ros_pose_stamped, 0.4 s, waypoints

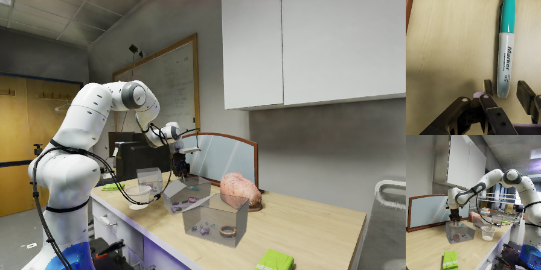R 615 169 45, 3 -26 -96, -99 -13 1, 36. Camera -133 -703 352, 72 69 -4, 69 -72 -3
pose: {position: {x: 0.6147, y: 0.1688, z: 0.0454}, orientation: {x: 0.747, y: -0.652, z: 0.097, w: 0.091}}
gripper: {position: 0.0359}

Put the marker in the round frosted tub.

pose: {position: {x: 0.6099, y: 0.1572, z: 0.0147}, orientation: {x: 0.739, y: -0.660, z: 0.096, w: 0.089}}
gripper: {position: 0.0364}
